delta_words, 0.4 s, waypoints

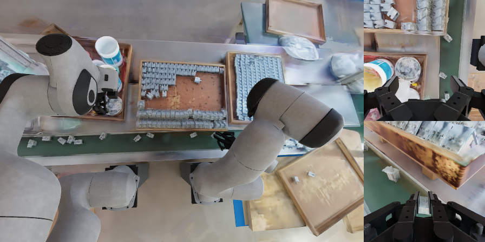R 308 932 153, -66 50 55, 64 0 77, 15. L -238 645 241, 0 100 0, 4 0 -100, 85. Camera 960, 10 96 24, 99 -10 0

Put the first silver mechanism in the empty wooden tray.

R left 1 up 2 away 1 tipaway 0 close 15
